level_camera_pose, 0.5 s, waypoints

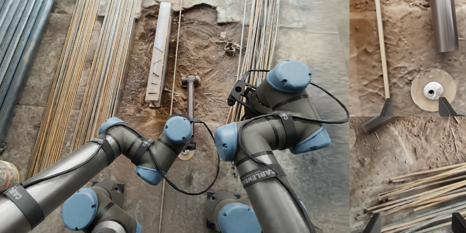R 241 653 188, 1 100 0, 52 0 85, 87. L -6 780 104, 0 100 0, 99 0 -14, 60. Camera 848, -2 96 29, 100 2 0
R560663297501600500552500585087 L499695276500600500599500486060

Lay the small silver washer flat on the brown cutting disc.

R560663297501600500551500586088 L486679283500600500600500500060
